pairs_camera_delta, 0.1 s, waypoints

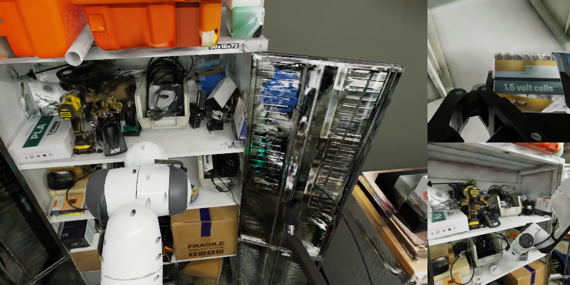R -203 188 1271, 29 5 96, 93 20 -29, 66. Camera 1011, 0 -79 -61

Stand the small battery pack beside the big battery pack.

position x=-20 y=+31 z=+17 rotation rx=+0.3 ry=-1.3 rz=-0.2 grip=-40
